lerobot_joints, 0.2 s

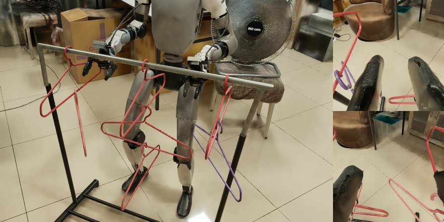R joints -6 -6 -1 0 8 24 10, 375 -153 823, 93 17 -33, 17 -98 -1, 79. L joints 5 31 -13 -15 -27 22 24, 335 204 824, 93 13 -33, 10 -99 -11, 28. Camera 1146 467 1317, -77 -33 -55, -42 91 5
{"right_j1.pos": -5.6, "right_j2.pos": -6.1, "right_j3.pos": -1.4, "right_j4.pos": 0.1, "right_j5.pos": 7.8, "right_j6.pos": 24.2, "right_j7.pos": 9.9, "right_grip.pos": 100, "left_j1.pos": 4.7, "left_j2.pos": 31.1, "left_j3.pos": -12.9, "left_j4.pos": -15.2, "left_j5.pos": -27.4, "left_j6.pos": 22.3, "left_j7.pos": 24.0, "left_grip.pos": 36}

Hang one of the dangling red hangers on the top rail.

{"right_j1.pos": -5.6, "right_j2.pos": -6.1, "right_j3.pos": -1.4, "right_j4.pos": 0.1, "right_j5.pos": 7.8, "right_j6.pos": 24.2, "right_j7.pos": 9.9, "right_grip.pos": 100, "left_j1.pos": 5.8, "left_j2.pos": 24.8, "left_j3.pos": -12.5, "left_j4.pos": -6.2, "left_j5.pos": -26.8, "left_j6.pos": 16.6, "left_j7.pos": 27.1, "left_grip.pos": 34}
